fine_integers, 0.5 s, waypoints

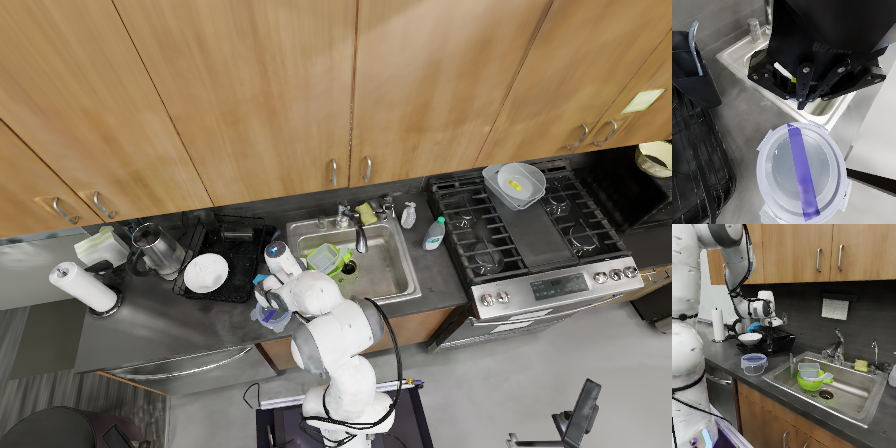R 490 145 248, 2 -2 -100, -76 -65 -1, 0. Camera -89 51 1576, 54 -9 -84, -17 -99 0
48992,14549,24839,28451,-13182,408,22

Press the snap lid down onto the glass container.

49070,14708,22568,28439,-13158,457,0
